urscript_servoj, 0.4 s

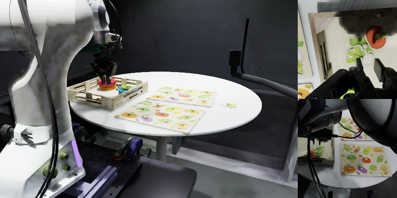R joints 23 20 -3 -128 -6 146 35, 518 182 90, 2 -6 -100, 14 99 -6, 26. Camera -346 -408 371, 86 38 -33, 40 -92 0
servoj([0.4094, 0.3488, -0.0516, -2.2356, -0.1061, 2.5458, 0.6146])
rq_move(179)

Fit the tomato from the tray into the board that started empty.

servoj([0.4588, 0.3511, -0.0379, -2.2701, -0.1742, 2.6045, 0.6085])
rq_move(180)
